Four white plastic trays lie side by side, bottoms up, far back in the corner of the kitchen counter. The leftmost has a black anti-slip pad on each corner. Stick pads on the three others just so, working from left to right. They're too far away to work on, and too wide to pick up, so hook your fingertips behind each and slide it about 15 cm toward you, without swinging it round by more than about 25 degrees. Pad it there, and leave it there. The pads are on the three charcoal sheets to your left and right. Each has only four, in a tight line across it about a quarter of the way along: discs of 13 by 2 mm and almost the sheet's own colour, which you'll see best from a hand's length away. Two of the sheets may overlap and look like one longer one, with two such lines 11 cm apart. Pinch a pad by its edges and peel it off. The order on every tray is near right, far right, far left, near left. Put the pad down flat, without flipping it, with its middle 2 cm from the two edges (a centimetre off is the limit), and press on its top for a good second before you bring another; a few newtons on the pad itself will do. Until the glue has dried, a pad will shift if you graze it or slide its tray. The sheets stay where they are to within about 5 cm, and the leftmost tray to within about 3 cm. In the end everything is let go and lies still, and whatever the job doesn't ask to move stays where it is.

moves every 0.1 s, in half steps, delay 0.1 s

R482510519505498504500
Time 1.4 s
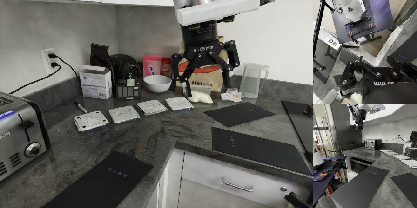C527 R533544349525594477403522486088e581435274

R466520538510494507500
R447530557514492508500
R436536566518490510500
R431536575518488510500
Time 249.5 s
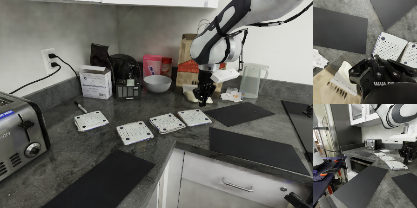C527 R560598442501600501418502442014e583474340

R569470492497500503508
R577470494497500503506
R559470491
R564470494497500503506
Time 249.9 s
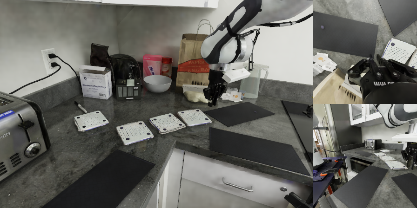C527 R572598443501600501418502442022e587474340

R568470496497500503506
R578470499497500503505
R561470498
R566470503
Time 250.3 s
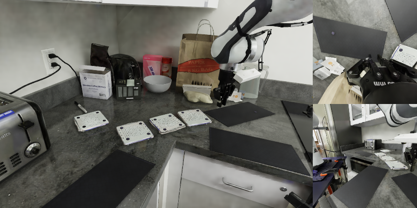C527 R583598444501600501419501442028e592474340

R569470506
R579472509
R562474508
R565478512
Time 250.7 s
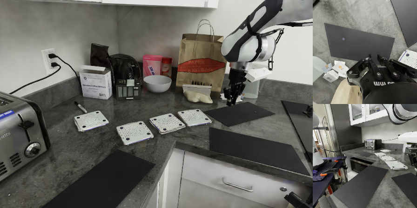C527 R593597445501600501419501442028e596474339

R569482515
R578484519
R562486517
R566486518
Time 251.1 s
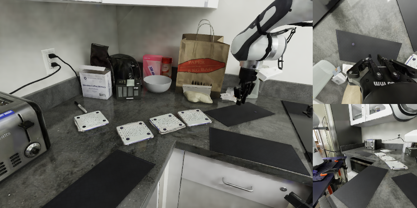C527 R606596446501600500419501442028e600476339

R569488519
R579488522
R561486519
R557504519
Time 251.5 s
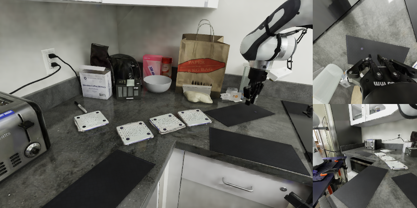C527 R616597447501600500419501442028e604478340

R547516518
R542526519
R538526518
R528516517
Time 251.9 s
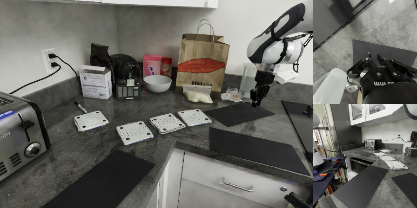C527 R625602448501600500419501442028e608483342

R516510517
R505506516
R500504515
R498504512
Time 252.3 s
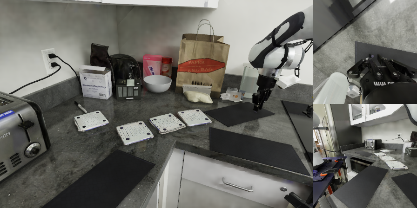C527 R628606449501600500418500442028e609488343

R498504512
R498502512
R500502513
R500498513
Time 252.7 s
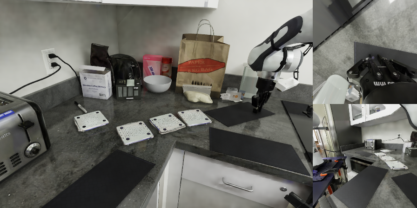C527 R627609449500600499418500442028e609490344

R500492515
R500490515
R500490515
R500490515
R500490515
